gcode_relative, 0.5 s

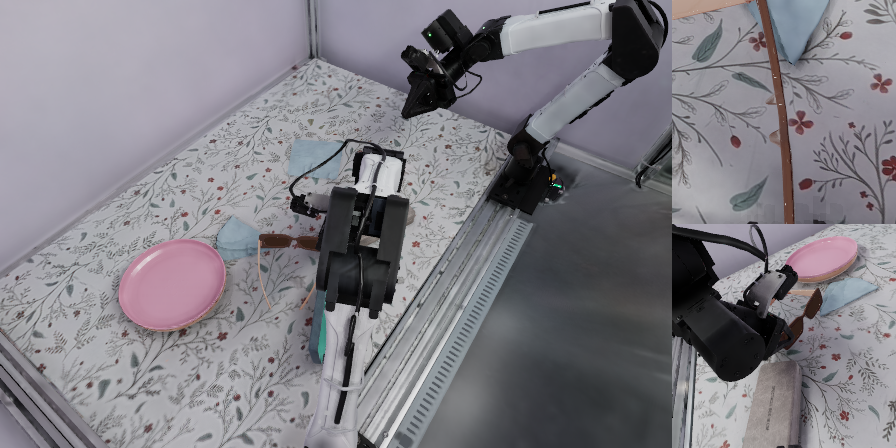R 241 -226 201, 18 94 -30, 91 -27 -32, 2. L 262 50 37, 49 34 -80, 44 -89 -11, 23. Camera -42 428 714, 36 -50 -79, -81 -58 0

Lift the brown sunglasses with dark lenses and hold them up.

T1 G91 G1 X-0.2 Y0.0 Z0.4 A0.0 B0.0 C0.0 S2.8
T2 G91 G1 X0.0 Y1.0 Z-4.0 A-0.1 B0.1 C-0.3 S24.2
